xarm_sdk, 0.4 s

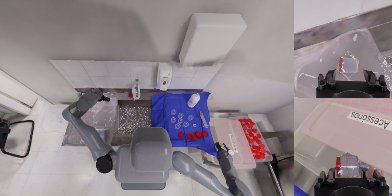R 147 -779 286, 42 -36 -83, -83 -52 -20, 54. L 604 404 432, 35 -2 -94, -27 -96 -8, 68. Camera -20 -11 1637, 47 -2 -88, 0 -100 2
right.set_servo_cartesian([147.1, -778.5, 285.7, -166.6, -31.2, -65.1])
right.set_gripper_position(510)
left.set_servo_cartesian([604.3, 403.7, 432.4, -175.1, -20.0, -17.1])
left.set_gripper_position(642)

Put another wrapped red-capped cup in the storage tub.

right.set_servo_cartesian([150.1, -778.7, 259.1, -164.9, -30.6, -68.3])
right.set_gripper_position(492)
left.set_servo_cartesian([606.8, 406.4, 427.2, -174.7, -19.9, -17.4])
left.set_gripper_position(650)
